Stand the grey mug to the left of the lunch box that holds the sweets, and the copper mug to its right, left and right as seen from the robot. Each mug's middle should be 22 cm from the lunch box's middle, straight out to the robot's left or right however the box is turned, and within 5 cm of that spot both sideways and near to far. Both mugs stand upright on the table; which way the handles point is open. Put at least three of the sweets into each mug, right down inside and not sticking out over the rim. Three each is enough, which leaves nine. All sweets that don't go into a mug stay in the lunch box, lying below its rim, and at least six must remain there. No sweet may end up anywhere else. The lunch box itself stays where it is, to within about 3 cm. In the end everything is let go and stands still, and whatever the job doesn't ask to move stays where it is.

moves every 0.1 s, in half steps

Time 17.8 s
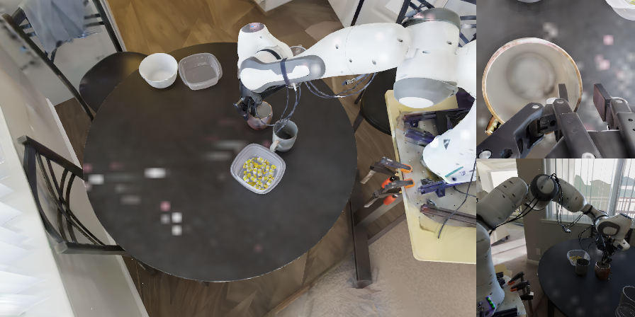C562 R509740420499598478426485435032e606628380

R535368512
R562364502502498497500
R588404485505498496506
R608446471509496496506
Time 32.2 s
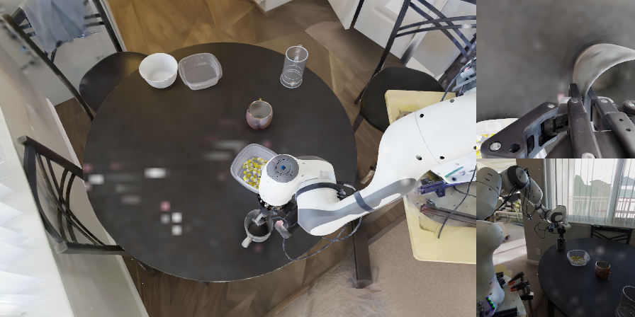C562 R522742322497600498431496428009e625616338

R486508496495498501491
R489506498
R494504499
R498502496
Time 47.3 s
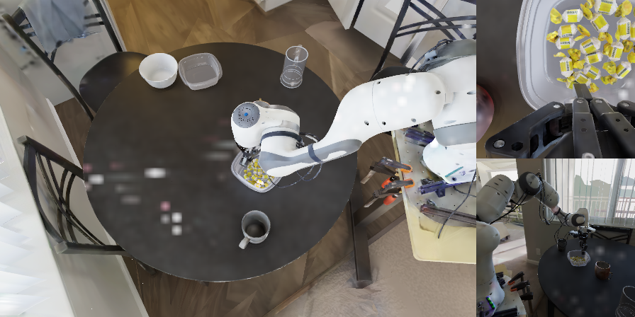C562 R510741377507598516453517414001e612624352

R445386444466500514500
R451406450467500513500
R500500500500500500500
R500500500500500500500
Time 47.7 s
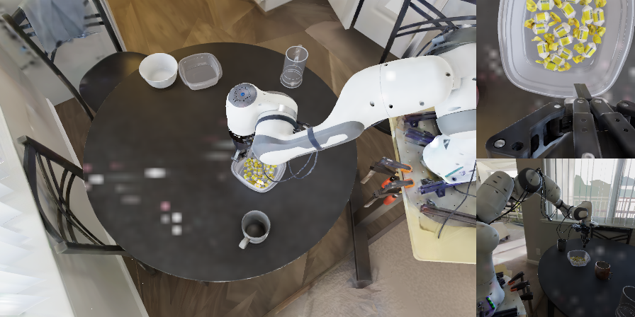C562 R505733373503600507452508413000e613621355

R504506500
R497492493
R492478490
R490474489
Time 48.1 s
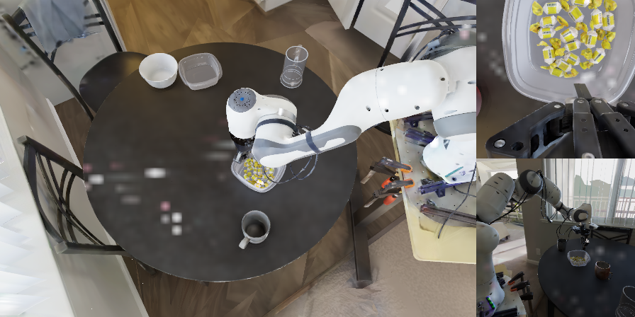C562 R506736374505600508452510413000e612623355

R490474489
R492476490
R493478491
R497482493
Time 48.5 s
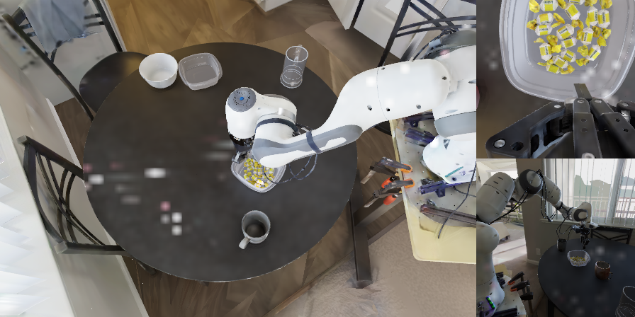C562 R505734373504600508452509413000e612622355

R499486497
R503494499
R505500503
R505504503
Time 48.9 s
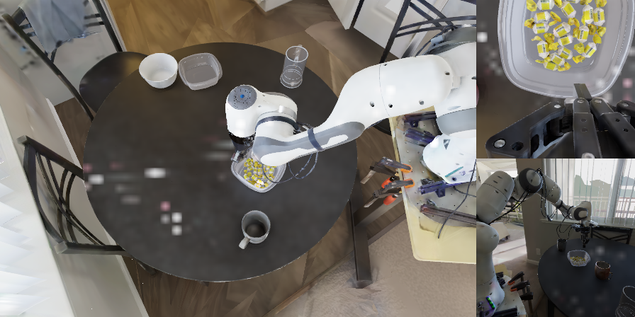C562 R505732373503600508452508413000e613621356

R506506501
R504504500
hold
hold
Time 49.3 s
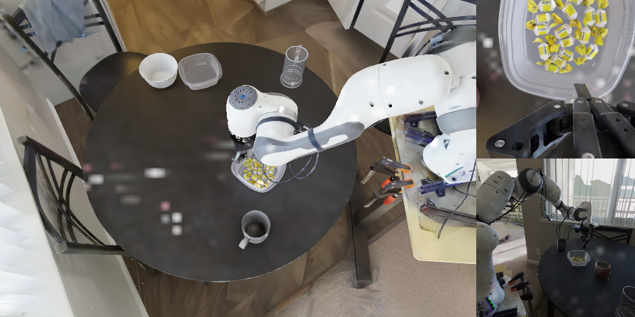C562 R505733373503600507452508413000e613621356

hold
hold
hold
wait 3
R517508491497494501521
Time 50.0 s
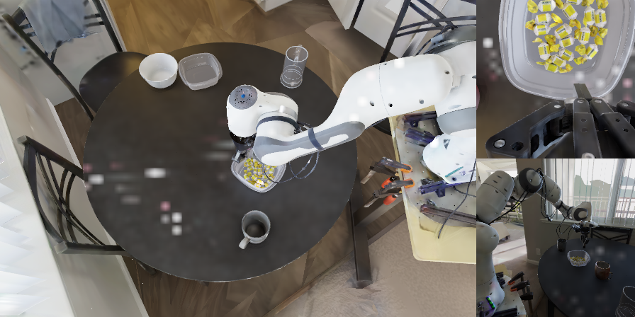C562 R505733373503600507451508413002e613620356

R532516482495488501521
R555528470491478504517
R572534462488472504508
R579536458485470505500
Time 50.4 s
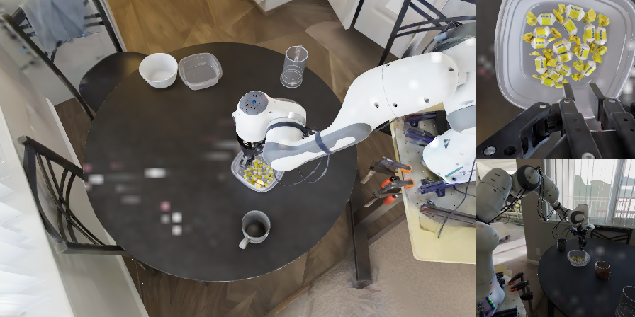C562 R511738369501600505459505409021e616617355

R573544464486476503500
R558548474488484504500
R543548484491490504500
R527540490493492503500
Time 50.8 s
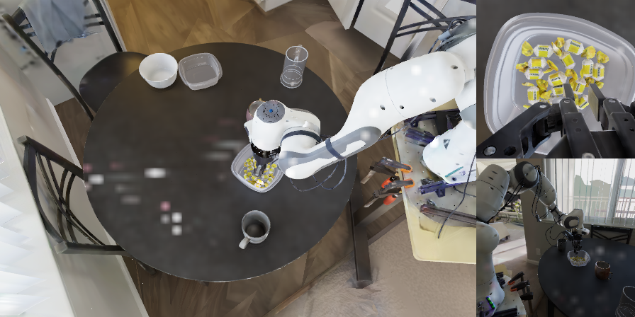C562 R519744365499600501466501406021e618614355

R514536497495496501500
R503530499
R496530502
R492530505
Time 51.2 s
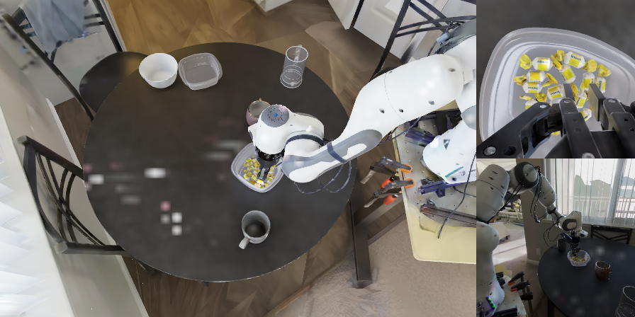C562 R522748364499600500467500406021e618614355

R490532505
R489534507
R490534508
R490534508
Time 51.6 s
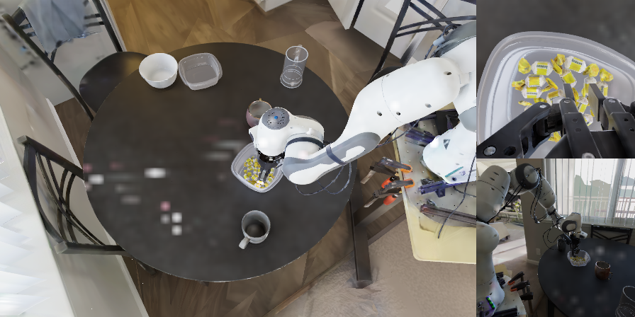C562 R523751364499600500467500406021e617615354

R490528508
R489522507
R489518507
R487514506
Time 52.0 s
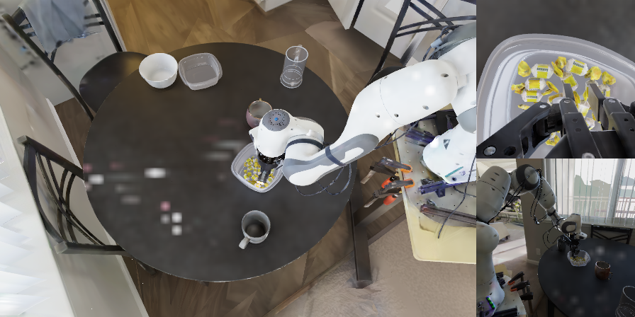C562 R523753364499600500467500406021e617616354

R487514506
R489514507
R488510504
R488506500
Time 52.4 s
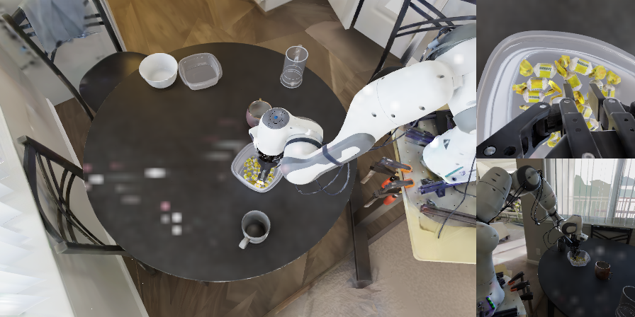C562 R523754365499600499468499405021e616617355

R489502498
R495500497
hold
hold
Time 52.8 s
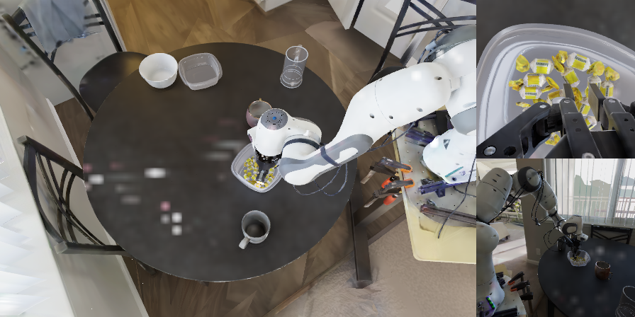C562 R521755365498600499468498405021e615618354

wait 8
R509496508501500498500
R517492515503498495500
R516498512
R513502510
R508512507
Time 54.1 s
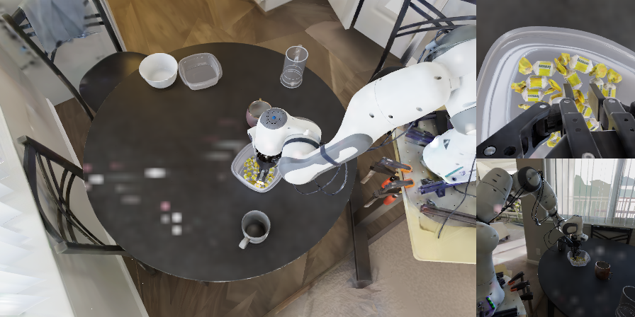C562 R522755365499600499468499405021e615618355

R504518505
R502520504
R500522504
R496522502
